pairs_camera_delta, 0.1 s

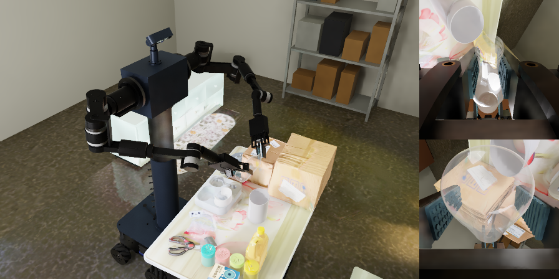R 163 159 1705, 65 36 66, -75 23 62, 59. L 260 82 1852, 4 93 -36, 73 -27 -62, 19. Camera 1400, 0 -83 -56

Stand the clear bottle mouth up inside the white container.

R: grip=-4 | L: position x=+0 y=+0 z=+0 rotation rx=+0.0 ry=+0.0 rz=-0.1 grip=-5
